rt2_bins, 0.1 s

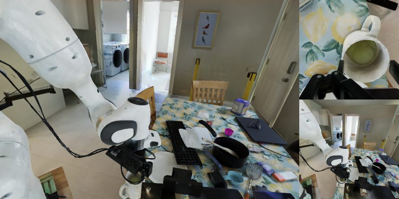R 350 -62 110, 0 0 -100, -26 97 0, 72. Camera 91 -407 655, 61 67 -41, 76 -65 6

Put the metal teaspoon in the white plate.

0 132 129 135 128 128 130 37
